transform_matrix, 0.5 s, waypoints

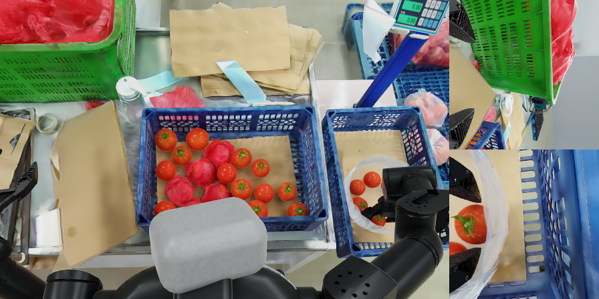R 297 -561 53, -9 4 -100, 7 100 4, 68. L 377 455 509, 90 -34 -26, -35 -94 1, 92. Camera 12 -26 1397, 38 -1 -92, -2 -100 1
right matrix: -0.993 0.072 -0.091 0.297 0.069 0.997 0.042 -0.561 0.093 0.035 -0.995 0.053; gripper: 0.068
left matrix: 0.243 -0.354 0.903 0.377 -0.081 -0.935 -0.344 0.455 0.967 0.010 -0.256 0.509; gripper: 0.092

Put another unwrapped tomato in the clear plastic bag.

right matrix: -0.993 0.075 -0.090 0.339 0.072 0.997 0.039 -0.552 0.092 0.032 -0.995 0.242; gripper: 0.069
